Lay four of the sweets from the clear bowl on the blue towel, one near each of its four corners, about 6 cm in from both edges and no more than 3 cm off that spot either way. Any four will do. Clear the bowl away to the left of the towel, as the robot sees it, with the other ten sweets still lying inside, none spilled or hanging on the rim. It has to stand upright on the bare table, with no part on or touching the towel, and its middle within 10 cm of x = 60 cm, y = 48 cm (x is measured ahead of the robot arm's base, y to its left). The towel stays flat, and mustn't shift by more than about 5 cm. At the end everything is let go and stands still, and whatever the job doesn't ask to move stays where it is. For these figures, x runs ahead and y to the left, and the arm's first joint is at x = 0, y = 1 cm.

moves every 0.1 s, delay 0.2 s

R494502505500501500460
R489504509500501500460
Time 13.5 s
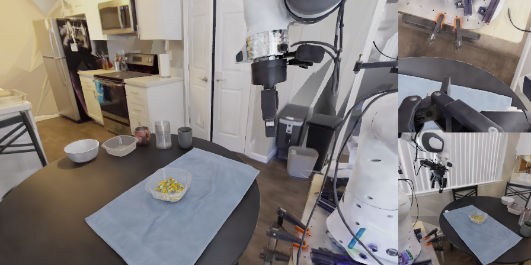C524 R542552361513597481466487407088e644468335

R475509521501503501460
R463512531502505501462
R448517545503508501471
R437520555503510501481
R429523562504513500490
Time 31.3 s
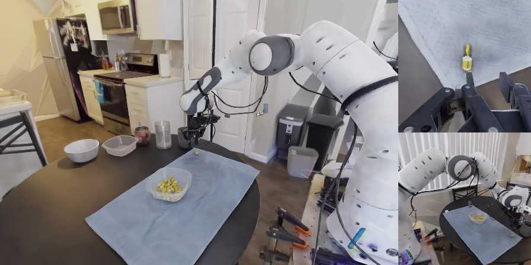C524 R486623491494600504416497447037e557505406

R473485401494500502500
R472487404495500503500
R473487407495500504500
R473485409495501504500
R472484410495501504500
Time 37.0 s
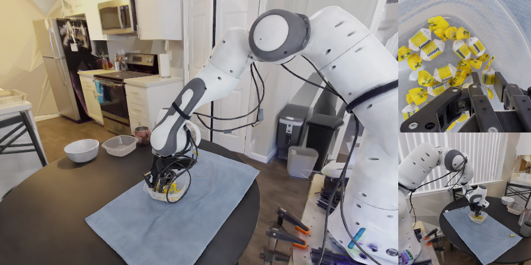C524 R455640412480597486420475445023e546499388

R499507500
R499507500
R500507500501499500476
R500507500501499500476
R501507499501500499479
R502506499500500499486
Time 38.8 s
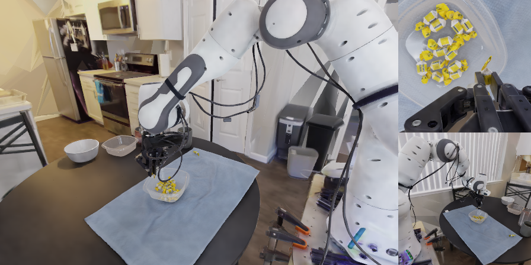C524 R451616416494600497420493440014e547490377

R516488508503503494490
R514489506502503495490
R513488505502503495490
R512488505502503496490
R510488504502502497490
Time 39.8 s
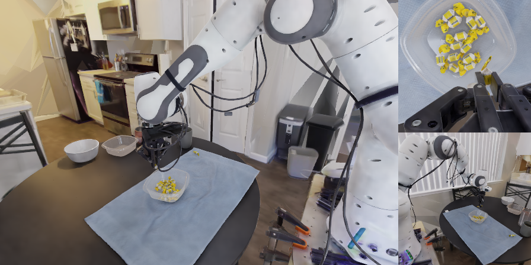C524 R455611419500600501418500443014e549487376

R502503499
hold
hold
R498500501
R498500501
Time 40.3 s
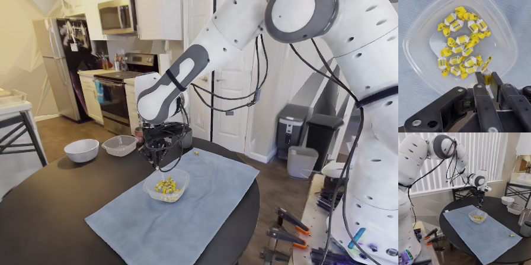C524 R456612418501600500418501443014e549487375

R498500501
hold
hold
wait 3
R494501495499501500490
R488503489499502501490
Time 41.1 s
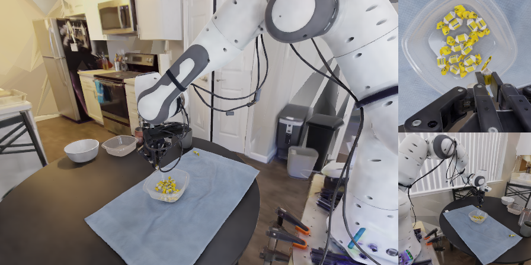C524 R455612418500600501418500443014e549487375

R473506476499506503490
R460510465498510504490
R442515451498516507490
R429521442497520510490
R421527439497524512490
R419532438497525512490
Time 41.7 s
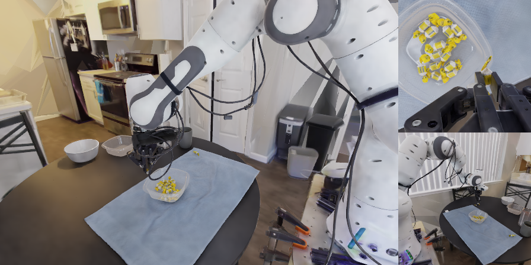C524 R444613406494600501412495452014e545490370

R426544447498523511490
R433555456498521510490
R449560473499515507490
R463561487499510504490
R474549498499506502490
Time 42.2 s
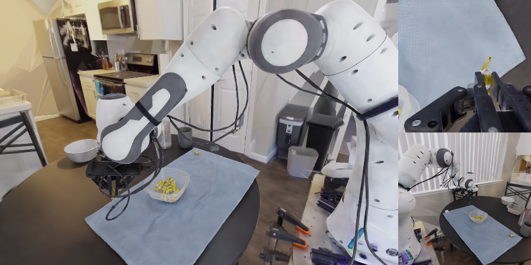C524 R422625383481598503405483475014e535503362

R480538503498504501490
R484523504498503501490
R487513502498503501490
R489508501498502501490
R491507500498502501490
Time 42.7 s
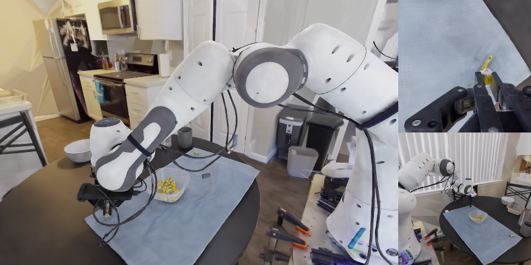C524 R418637383480598505404482478014e530514360

R492507500498502501523
R494508500498502500523
R494508500498502500523
R496506500498501500514
R498504500499501500505
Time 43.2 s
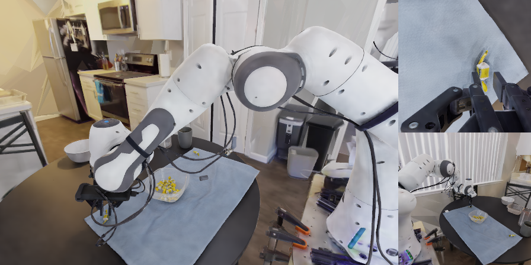C524 R416638383479598504404481480031e530516360

hold
hold
R501497500
R502498500
R503498499
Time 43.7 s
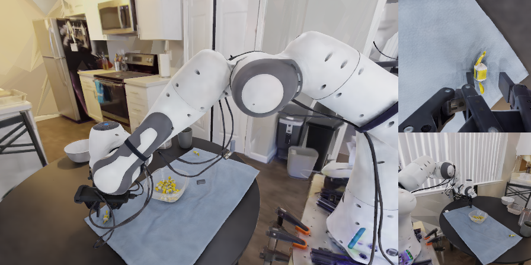C524 R415639383479598504404480481036e529519361

R503499499
R503499499
R502499499
R502498499
R502498499
R502490499
R502482499
R509463503500501498500
R516448506500503496500
R540443519500508490500
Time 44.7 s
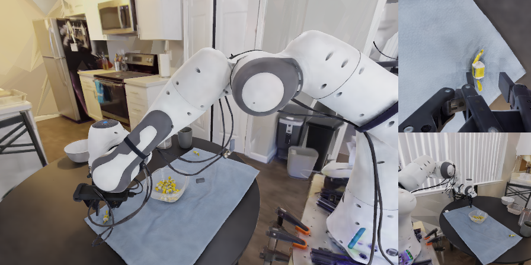C524 R414636383479598503404480481036e530515361

R562444530500513485500
R582459539500517481500
R593473543499519478500
R597484543498521477500
R597490543497522476500
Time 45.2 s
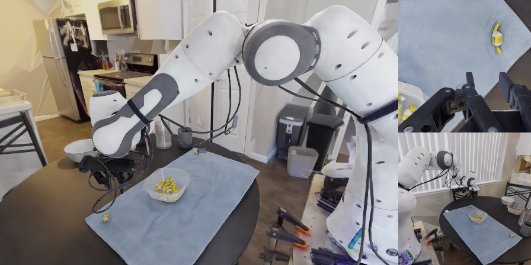C524 R432618394498600504400498496036e536502362

R594492544496521478500
R591492544495520479500
R579501539495516484500
R568509533496513488500
R546518519497509493500
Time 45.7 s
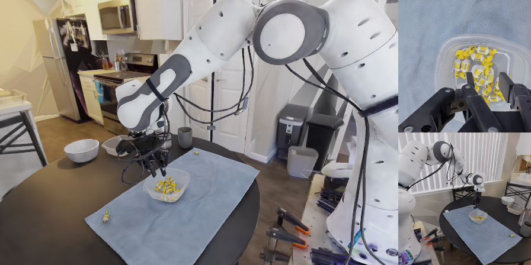C524 R467616412528596495406528520036e541494367

R528523508499505496500
R512517501
R502512499
R497508500
R496506501
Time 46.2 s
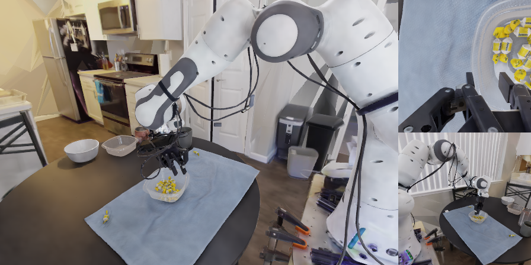C524 R480620417535593489411536526036e543493371

R496506501
R496506502
R497505502
R498504502
R499502502
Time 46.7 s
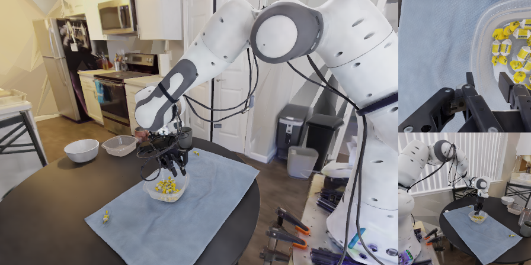C524 R479621417534594490410535526036e542494371

hold
hold
hold
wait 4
R494506500501497506486
R489513502502494512486
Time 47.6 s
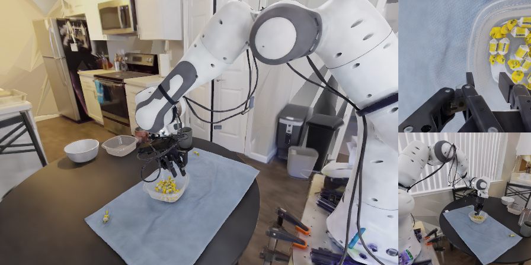C524 R478622418533594491410535527036e542494371

R490527501503490516488
R495536498503488518500
R501534495501491513500
R504528493499494507500
R503515494498496504500
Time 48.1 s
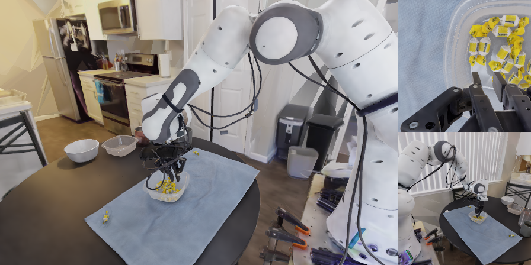C524 R474632420517599499404517521022e542494370

R499506497498497502500
R498502498498497502500
R498500498498497502500
R498501498498497501500
R499501497498498501500
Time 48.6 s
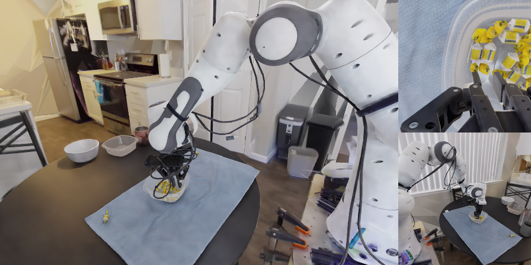C524 R475636419515599499403515520022e541495370

R500500498
hold
hold
hold
R500498499
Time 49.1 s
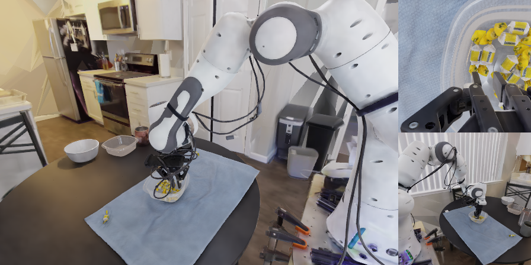C524 R475637419514599498403514518022e542495371

R500498499
R500498499
hold
hold
hold
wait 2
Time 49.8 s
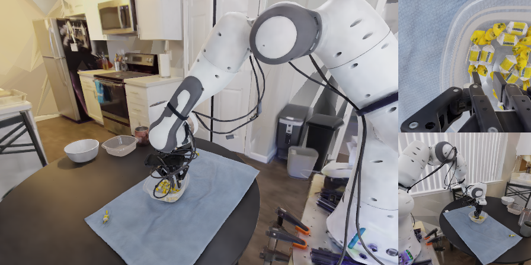C524 R475636418514599498403514518022e542495372

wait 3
R500503500
R500507499
R500510499
R499514500
R498516501
R497519502
R496517502
R496514503
R495511503
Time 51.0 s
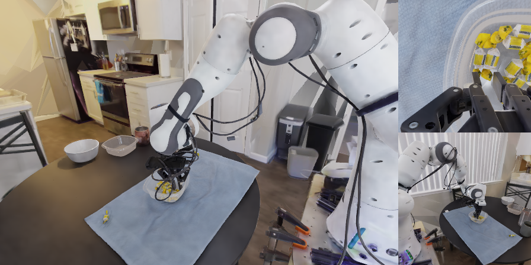C524 R476639418515599498403515517022e541495372

R494509503
R494508503
R494508503
R495508503500500501477
R495507502500500501477
R496506502500500500481
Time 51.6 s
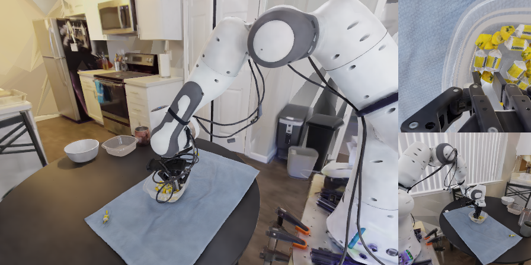C524 R476640418514599498403514517019e541496372

R497505501499500500489
R498499501499500500489
R500493500499500500489
R501481500
R502470500
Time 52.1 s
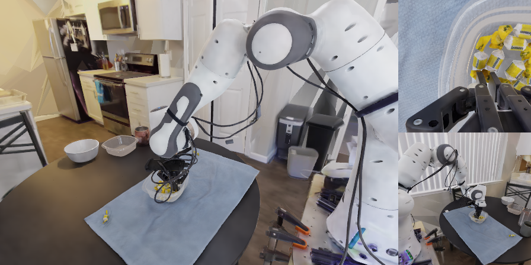C524 R474641418513599498403513518011e541497372

R502450502500499502490
R504431504500499505490
R508422507501499507490
R514421508501499509490
R518435505500499507490
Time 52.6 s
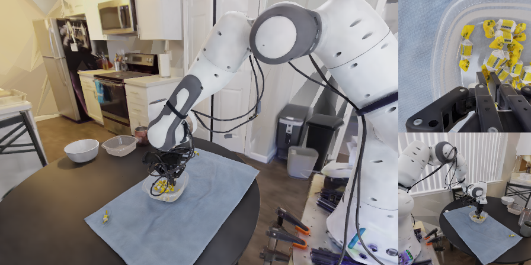C524 R469630422507600500402507518011e544492372

R520450502499499505490
R519468498
R517481495
R515489493
R513491492
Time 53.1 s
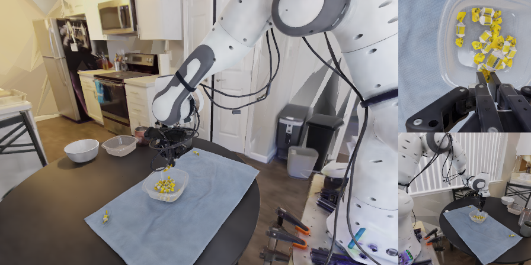C524 R470614425500600500402500519011e552482371

R512491493
R510490494
R508491495
R505494496
R503498498
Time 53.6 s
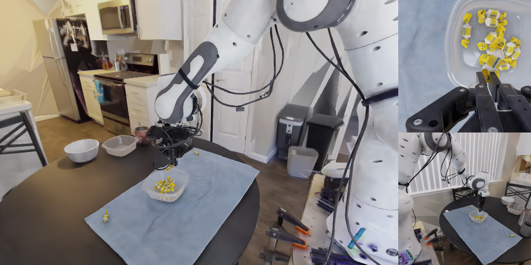C524 R473612424500600500402500518011e554480371

hold
R499503502
R498503502
R497503503
R497503503
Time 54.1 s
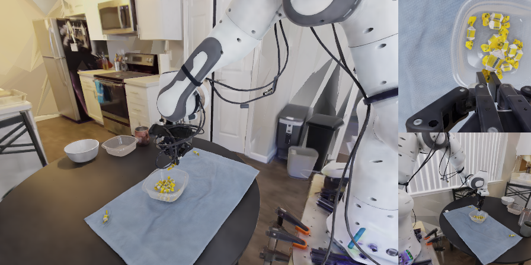C524 R474611423500600499402500518011e556479370

R497503502
R497503502
R497502502
R497502502
R497501502
R497500502
R498500501
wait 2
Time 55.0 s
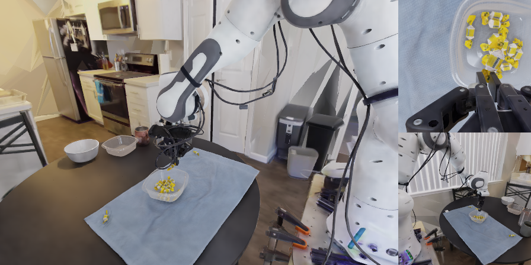C524 R474612423500600500402500518011e555479370

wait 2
R501501492
R501501485
R502504466
R504506450
R507508429
R510507414500503500490
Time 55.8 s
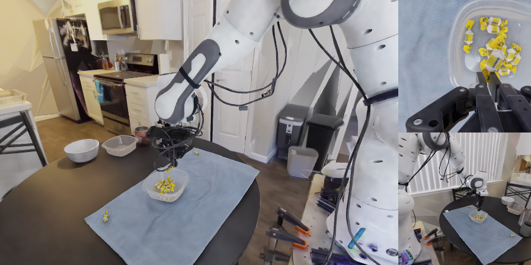C524 R472613418500600500401500516011e555479367

R512505405500503500490
R514503402500503500490
R516502403500503501490
R517501406501503501490
R518506409501503501490
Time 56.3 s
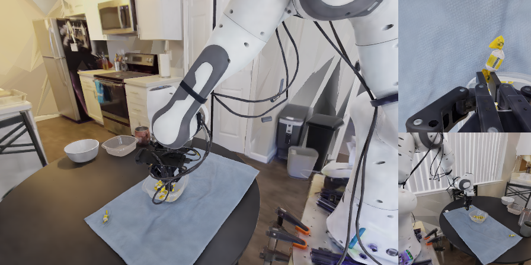C524 R472619385501600499402501518011e555477356

R517510411501503500490
R516524423
R513537436
R510544460
R507548478
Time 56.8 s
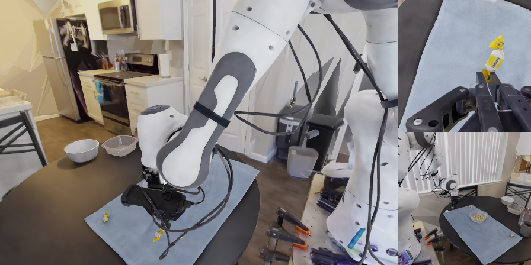C524 R475625351501600499402501519011e555477346

R505540491
R501530496
R498516497
R497507496
R497501495
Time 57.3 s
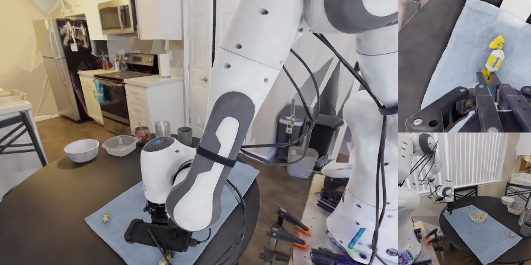C524 R478639347501600502402501519011e549484342

R498499495
R499499495498502501526
R500500495498502501526
R501500496499502501526
R501500498499501500517
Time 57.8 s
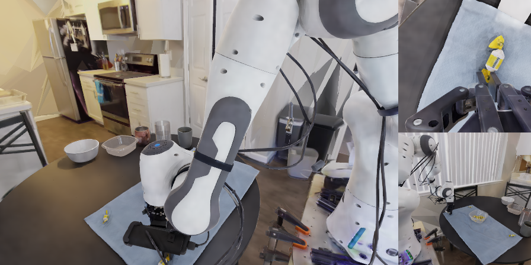C524 R477640346500600501402500520020e547485342

R502500499500501500508
R502499500
R502499500
R502499500
R502499500
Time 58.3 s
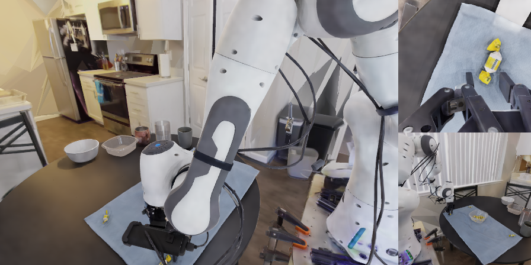C524 R477640346500600500402500522037e547485342

R502499500
R502499500
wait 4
R500491500
R500484500
R501468504
R502454509500500498500
R505444528499500494500
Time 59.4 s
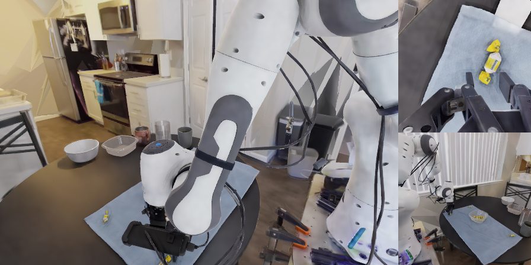C524 R476638345499600500402499521037e549483343

R506438544498501491500
R507449565498501489500
R505463580497500487500
R503477588496500486500
R500488591496500485500
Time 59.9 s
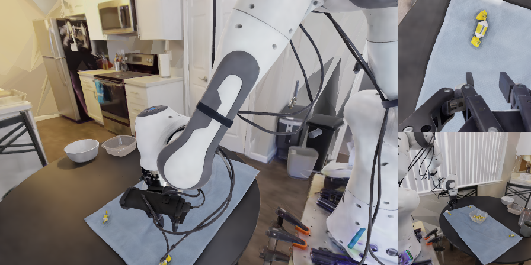C524 R477619360506600499403506524037e557476349

R497493590495499485500
R494497588495499485500
R492501587495498485500
R491504586496498486500
R490514575496498488500
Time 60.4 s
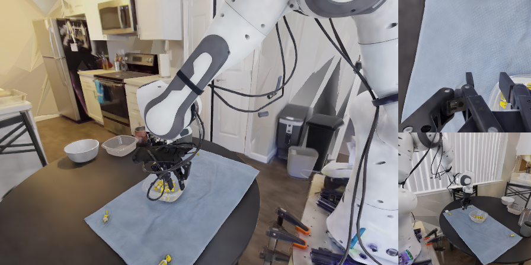C524 R480613394522597494406523527037e554479360

R490522564497498490500
R491528542497497493500
R491531525498497494500
R492523511498496496500
R493513504497497497500
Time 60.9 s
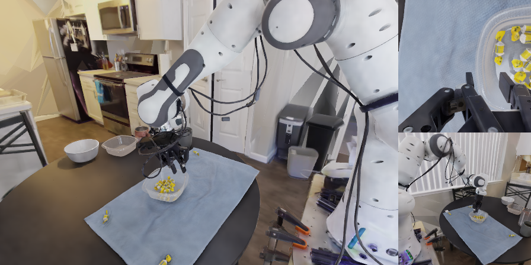C524 R479618417530595493409531527037e545489369

R494505501497497498500
R495501500497497498500
R496500500497497498500
R497501500497497498500
R497502501497498499500
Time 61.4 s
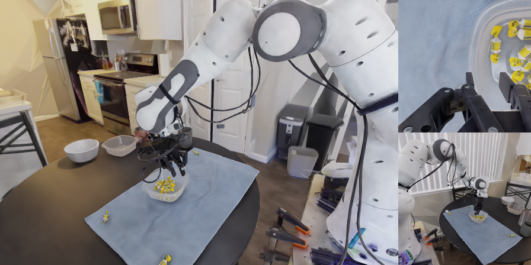C524 R478621417532594493409533526037e542493370

R497503501
R498503501
R499502500
hold
hold
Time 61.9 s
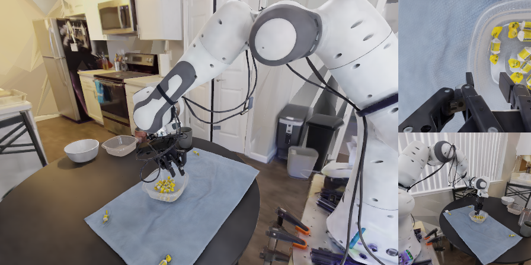C524 R477622418534594492409535523037e541495371

R500498498
R500498499
R501499499
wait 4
R501507499501500501483
R501515499501500503483
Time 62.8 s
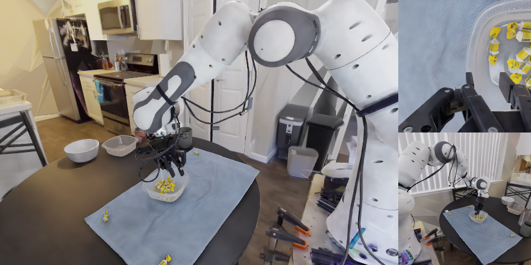C524 R477622418533594491409534524037e541495371

R500529499502500504485
R499541500502499506495
R499542500502499505500
R499538500502499503500
R498525501
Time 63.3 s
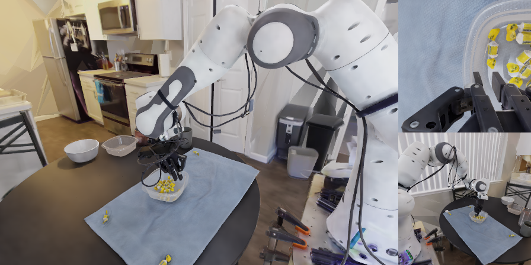C524 R477629417531595492408532524019e540497371

R497515502
R495507502
R495504503
R495504503
R495504503
